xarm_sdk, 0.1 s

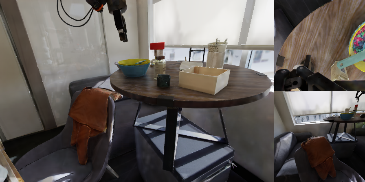R 532 -217 178, 1 -17 -99, 82 56 -9, 89. Camera 73 -610 186, 75 56 -36, 58 -81 -5
arm.set_servo_cartesian([532.1, -217.0, 178.0, -174.8, 8.5, 125.1])
arm.set_gripper_position(850)

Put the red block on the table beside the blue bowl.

arm.set_servo_cartesian([565.3, -251.2, 189.7, -176.7, 10.5, 118.8])
